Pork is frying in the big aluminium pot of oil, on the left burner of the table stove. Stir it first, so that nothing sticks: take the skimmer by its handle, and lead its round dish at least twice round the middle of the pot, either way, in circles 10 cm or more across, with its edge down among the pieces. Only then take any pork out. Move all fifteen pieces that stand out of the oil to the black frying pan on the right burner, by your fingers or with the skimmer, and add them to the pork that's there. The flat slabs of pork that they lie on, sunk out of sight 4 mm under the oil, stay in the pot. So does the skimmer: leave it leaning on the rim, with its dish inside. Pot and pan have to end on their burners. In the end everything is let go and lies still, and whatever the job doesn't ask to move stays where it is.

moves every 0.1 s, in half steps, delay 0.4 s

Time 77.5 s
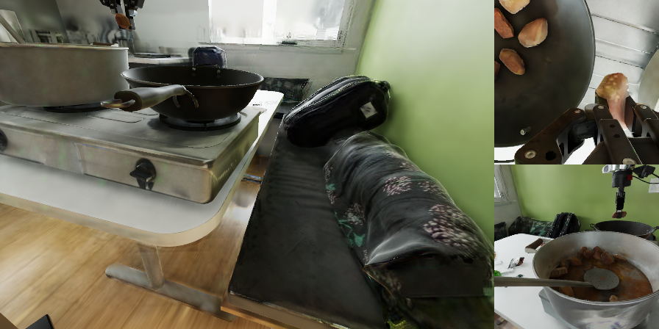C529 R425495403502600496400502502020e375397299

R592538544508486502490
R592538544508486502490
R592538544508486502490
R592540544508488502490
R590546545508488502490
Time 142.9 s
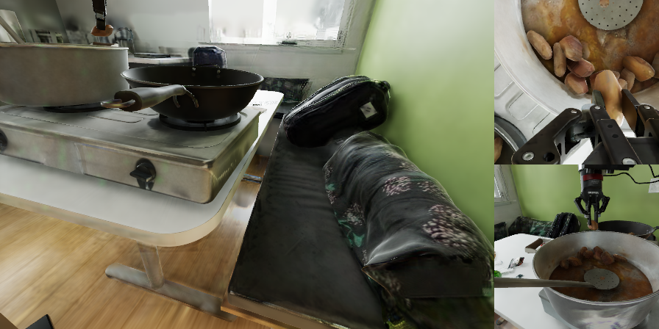C529 R392493427482598492450498586025e377405316

R576472476505490503490
R578480476505490503490
R578488476506490501490
R575494480506490501490
R575502482506490501490
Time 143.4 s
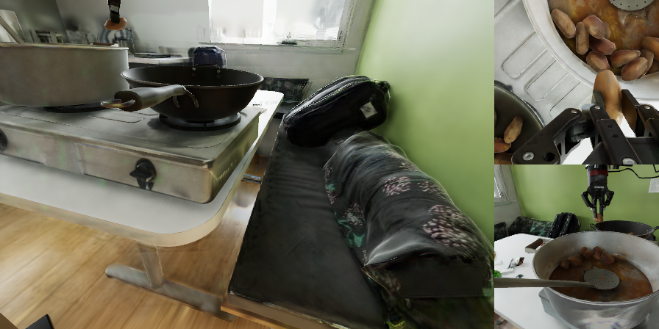C529 R406489423482598492448497586025e379405315

R579510483506490501490
R578514487504490501490
R582518488504490501490
R583520490506490500490
R572518493506490500490
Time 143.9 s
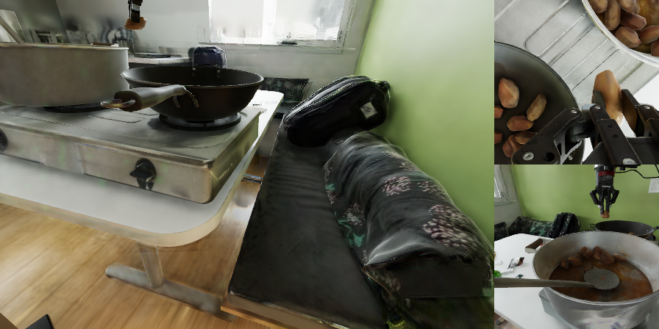C529 R422489417483598493447497584025e383406314

R573516496506490500490
R575516498506490500490
R581518498507490498490
R585520497507490498490
R588522495509490498490
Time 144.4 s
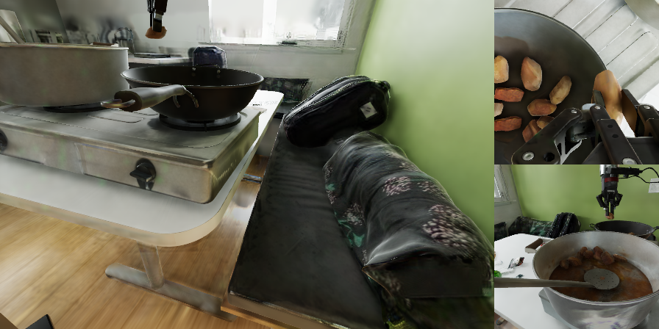C529 R437494412483598491445498583025e388408315

R590522496509490498490
R592522496509490498490
R593522499509490498490
R593522501509490498490
R593522501509490498490
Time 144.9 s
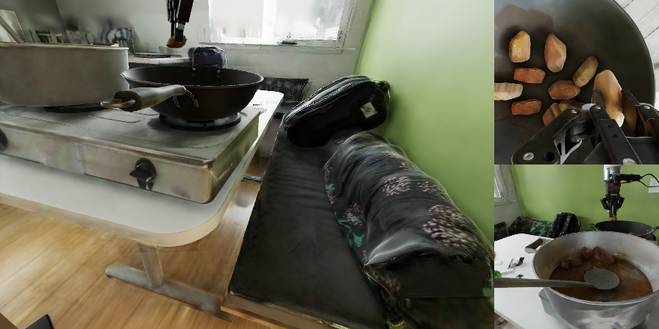C529 R452499407483598491443498582025e394412317

R591522500507490498490
R591522498507490498490
R587528497507490498490
R585534497507490498490
R575546496507490498490
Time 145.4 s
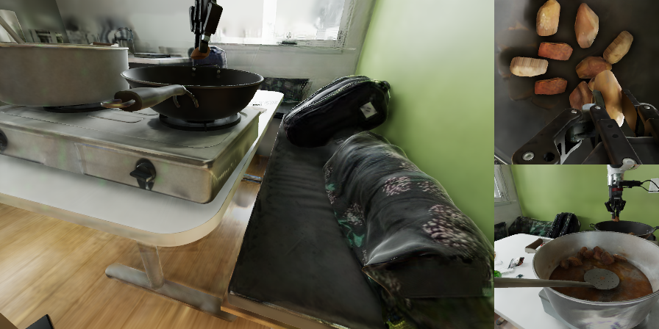C529 R469505403484598491441498581025e401417319

R566558498507490498490
R550564504509492498490
R537564509509492498490
R526554511509492496490
R519532515509492496490
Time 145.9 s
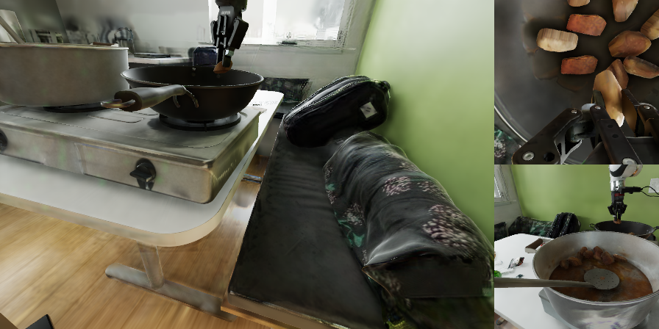C529 R482513398485598490439499579025e408424321

R513522514509494496490
R509518513509494496490
R508518510509494496490
R506518510509494498490
R504518507509494498490
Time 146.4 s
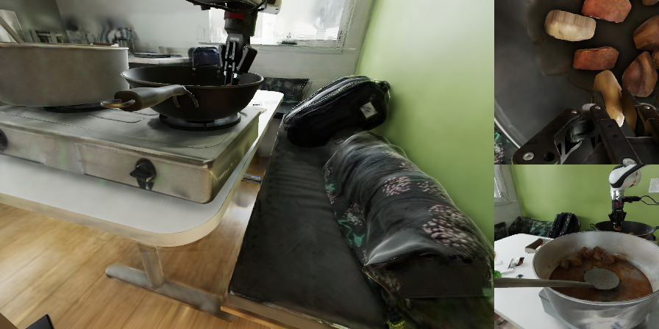C529 R486525398485598490438499578025e411429323

R502518507509496498490
R502516509509496498490
R502514509509496498490
R502506509509496498517
R504500509509496496517
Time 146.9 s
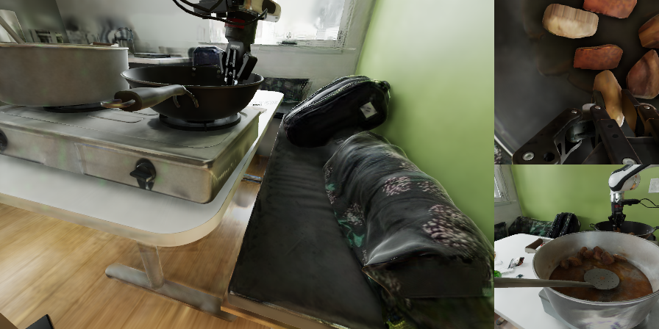C529 R486528398485598490438499578025e412431323

R504496509509496496517
R504496509509496498510
R502496509509496498500
R499494506507496498500
R495494503506496500500
